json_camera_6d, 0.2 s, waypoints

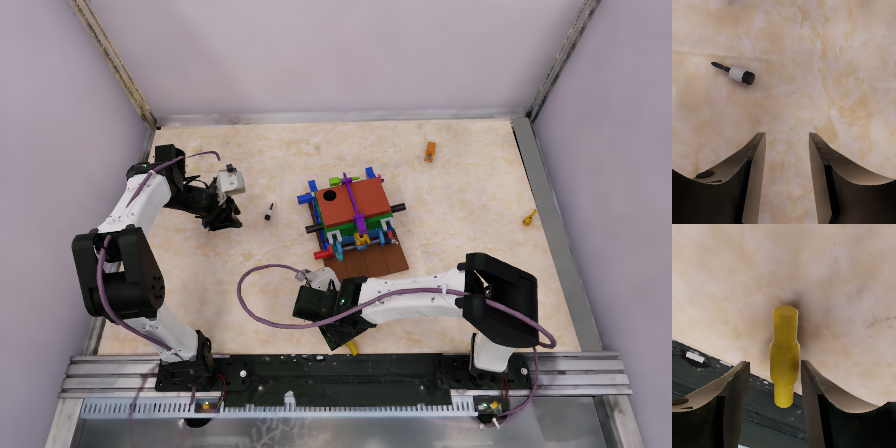R 14 246 915, -12 27 95, 85 -46 24, 38. L -233 -17 971, 75 14 64, 25 84 -48, 33. Camera 945, -3 -49 -87
{"right": {"position": [0.014, 0.246, 0.915], "rotation": [-0.509, -0.842, 0.177, 0.852, -0.464, 0.243], "gripper": 0.038}, "left": {"position": [-0.233, -0.017, 0.971], "rotation": [0.610, -0.523, -0.595, 0.251, 0.840, -0.481], "gripper": 0.033}}

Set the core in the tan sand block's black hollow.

{"right": {"position": [0.019, 0.247, 0.923], "rotation": [-0.500, -0.848, 0.178, 0.859, -0.458, 0.230], "gripper": 0.038}, "left": {"position": [-0.233, -0.017, 0.971], "rotation": [0.610, -0.523, -0.595, 0.251, 0.840, -0.481], "gripper": 0.033}}
